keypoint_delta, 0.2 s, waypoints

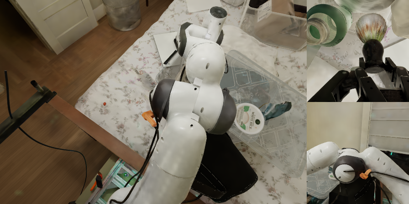R 259 797 659, 1 99 17, -96 -3 26, 38. Camera 965, 0 91 42, 100 0 0

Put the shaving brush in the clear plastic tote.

R498532504462499509534501490
